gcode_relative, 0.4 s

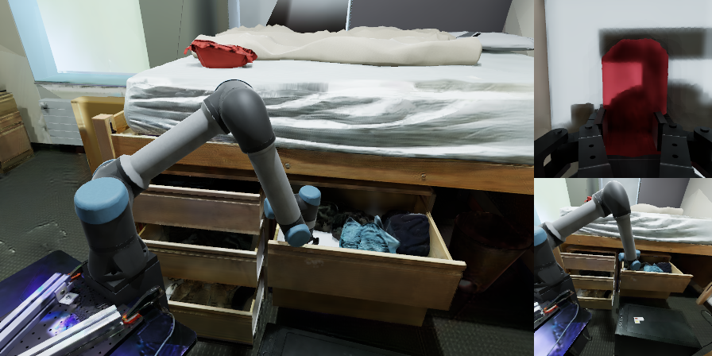R 541 -287 574, 4 12 -99, 40 -91 -9, 36. Camera -354 -686 1432, 75 46 -48, 52 -85 0

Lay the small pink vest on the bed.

G91 G1 X0.4 Y0.2 Z18.0 A0.1 B0.0 C0.0 S0.4
